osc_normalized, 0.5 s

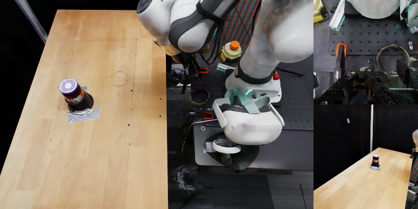R 200 5 123, -53 -2 -85, -1 100 -2, 41. Camera 320 480 745, 3 -46 -89, -100 -7 0

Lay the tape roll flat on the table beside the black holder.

[-0.043, 0.000, -0.152, 0.001, 0.004, 0.001, 0.05]
